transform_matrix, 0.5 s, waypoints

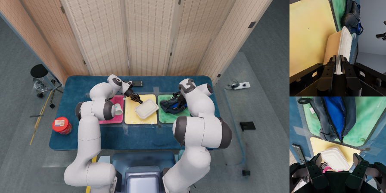R 510 -266 169, 15 53 -84, -96 -14 -26, 70. L 583 -2 67, -46 -77 -45, -22 -39 89, 10. Camera -93 -24 1251, 53 -1 -85, -1 -100 1
right matrix: 0.251 -0.956 0.151 0.510 -0.839 -0.137 0.527 -0.266 -0.483 -0.259 -0.837 0.169; gripper: 0.070
left matrix: 0.861 -0.220 -0.458 0.583 -0.508 -0.393 -0.766 -0.002 -0.011 0.893 -0.451 0.067; gripper: 0.010

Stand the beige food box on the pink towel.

left matrix: 0.861 -0.219 -0.459 0.583 -0.508 -0.394 -0.766 -0.002 -0.014 0.893 -0.451 0.145; gripper: 0.000
